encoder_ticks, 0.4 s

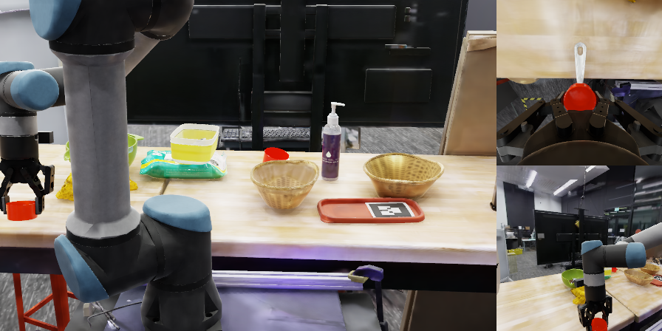R joints -151 -94 124 -111 -83 37, 242 320 65, -21 3 -98, -16 -99 0, 59. Camera -909 17 563, 93 -14 -35, -15 -99 0
325,977,3463,788,1107,2472,59

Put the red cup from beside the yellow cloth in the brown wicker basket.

69,781,3537,893,1052,2241,19
